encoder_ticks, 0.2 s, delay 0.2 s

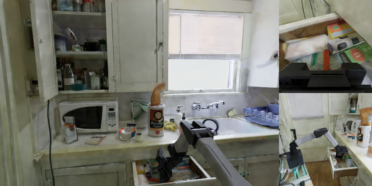R joints -23 159 104 -16 -43 -61, 502 -115 -189, 48 53 -70, 72 -69 -3, 33. Camera -98 402 449, 85 -51 -11, -52 -85 -1
1791,3859,3227,1871,1564,1357,33

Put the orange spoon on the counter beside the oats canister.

1794,3868,3237,1879,1563,1362,34
